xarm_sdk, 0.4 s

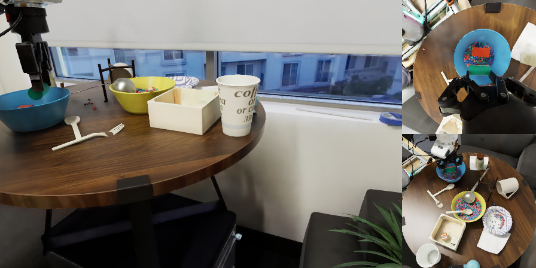R 334 215 93, -6 -5 -100, 50 86 -7, 60. Camera 153 -481 245, 64 64 -42, 70 -72 -2
arm.set_servo_cartesian([333.9, 214.6, 93.2, -176.0, -1.7, 149.9])
arm.set_gripper_position(586)

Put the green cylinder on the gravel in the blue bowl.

arm.set_servo_cartesian([329.6, 224.5, 55.4, -176.5, -3.8, 149.2])
arm.set_gripper_position(192)
